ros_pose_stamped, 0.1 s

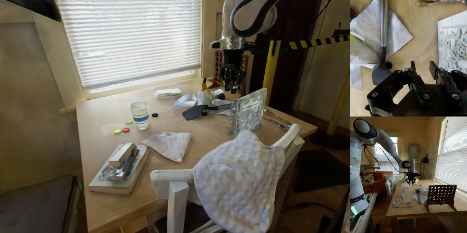R 544 39 151, -2 -1 -100, -93 36 2, 35. Camera 167 734 441, 64 -61 -47, -71 -70 -6
pose: {position: {x: 0.5441, y: 0.0392, z: 0.1513}, orientation: {x: 0.565, y: -0.825, z: -0.003, w: 0.012}}
gripper: {position: 0.0351}

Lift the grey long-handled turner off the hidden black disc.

pose: {position: {x: 0.5872, y: 0.0152, z: 0.1325}, orientation: {x: 0.547, y: -0.837, z: -0.004, w: 0.003}}
gripper: {position: 0.0357}
